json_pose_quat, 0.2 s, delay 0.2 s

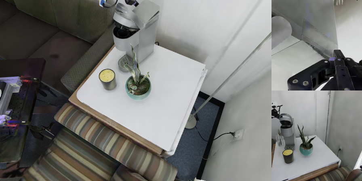R 776 385 298, 65 2 -76, -4 100 0, 0. Camera 712 -356 778, 4 45 -89, 100 -8 0
{"arm": {"position": [0.776, 0.385, 0.298], "rotation": [0.347, -0.018, 0.938, 0.006], "gripper": 0.000}}

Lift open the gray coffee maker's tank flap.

{"arm": {"position": [0.775, 0.379, 0.335], "rotation": [0.346, -0.017, 0.938, 0.005]}}
